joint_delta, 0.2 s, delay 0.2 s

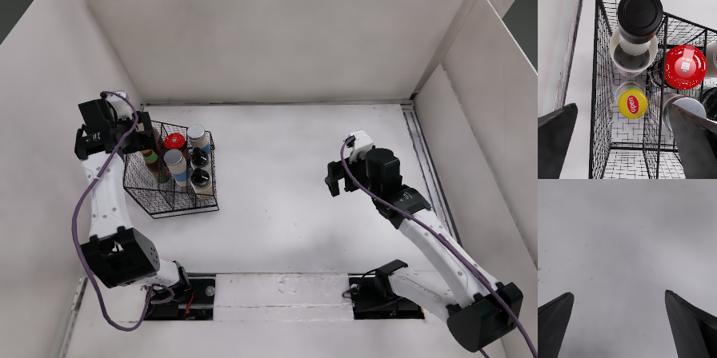R joints 23 56 48 -21 -2 0, 287 -171 209, 77 36 -52, 42 -91 -2, 91. L joints 20 83 87 -46 8 6, 369 418 254, 73 11 -67, 18 -98 2, 92. Camera -147 33 940, 49 0 -87, -1 -100 -1

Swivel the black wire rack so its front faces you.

R378420437469444467500 L499500518501511520500
